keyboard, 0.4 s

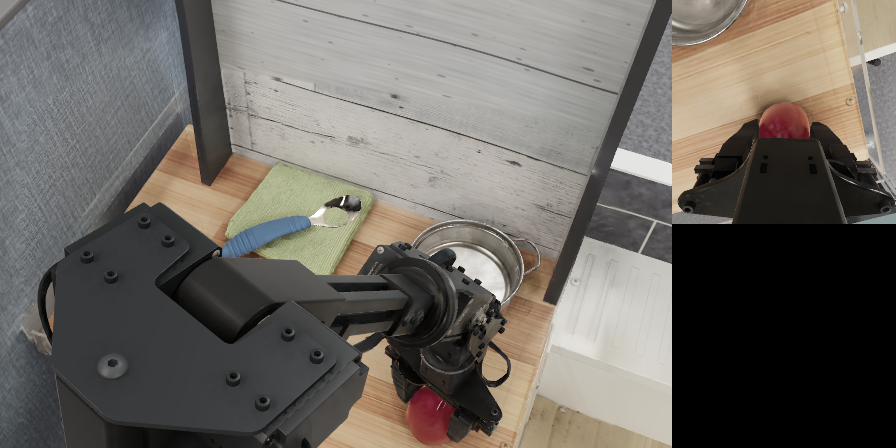R 76 595 268, 2 100 1, 74 -1 -67, 38. Camera 625, 0 80 59, 100 0 0

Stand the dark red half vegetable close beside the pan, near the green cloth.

> a3 r27 w7 j1 x38
